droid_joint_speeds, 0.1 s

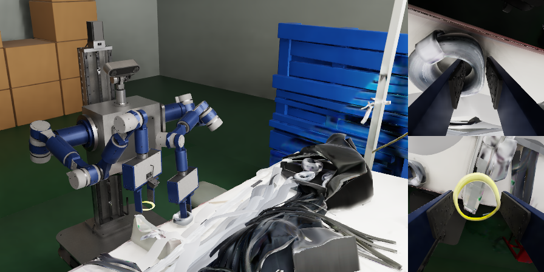R joints -18 96 85 -69 5 142 -7, 534 -218 165, 0 0 -100, 32 -95 0, 59. L joints -23 113 25 -51 -125 79 94, 491 -4 19, 7 3 -100, -34 94 1, 25. Torso joints 277. Base. Camera 1604 -915 869, -70 63 -34, 67 74 0

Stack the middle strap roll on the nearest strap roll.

[0.00, 0.00, 0.00, 0.00, 0.00, 0.00, 0.00, 0.38, -0.10, 0.00, -0.08, 0.00, -0.04, 0.14, 0.00, 0.72, 0.000, 0.000, 0.000, 0.00]
